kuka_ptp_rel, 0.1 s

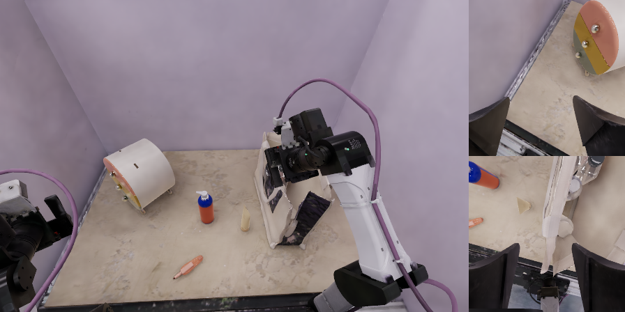R joints 19 91 126 -88 1 2, 297 -205 353, 57 17 -80, 28 -96 0, 71. L joints 30 42 71 -54 2 1, 190 409 329, 80 43 -43, 47 -88 0, 87. Camera -86 -33 839, 70 -5 -71, -5 -100 2

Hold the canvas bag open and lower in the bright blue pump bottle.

R: PTP_REL {A1 2.16, A2 1.30, A3 0.85, A4 0.15, A5 0.30, A6 0.24}
R: GRIP(77.5)
